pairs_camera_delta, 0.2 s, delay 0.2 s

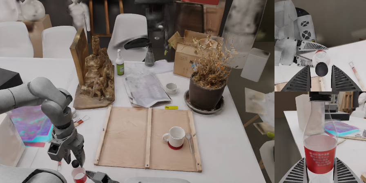R -263 402 1046, -82 -4 57, 49 -57 66, 66. L -256 293 948, 0 76 65, -97 -17 20, 50. Camera 1082, 0 -76 -65

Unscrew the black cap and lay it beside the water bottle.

R: position x=+0 y=+0 z=+0 rotation rx=-0.1 ry=+0.0 rz=+0.0 grip=-41 | L: position x=-2 y=+0 z=+1 rotation rx=-0.3 ry=-0.2 rz=+0.1 grip=-50
